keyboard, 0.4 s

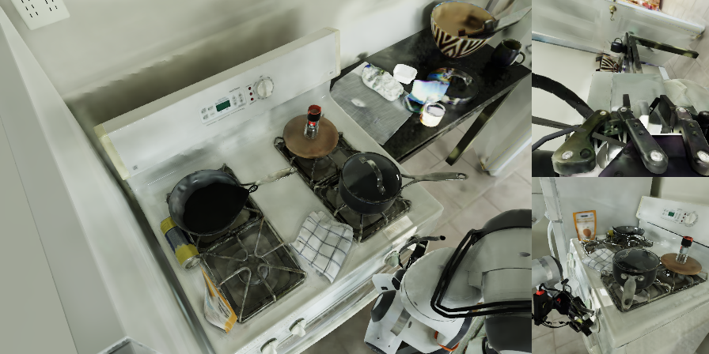R 465 1007 397, 55 8 83, 12 98 -18, 41. Camera 950, 0 84 54, 100 0 0

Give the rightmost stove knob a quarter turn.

> r1 s2
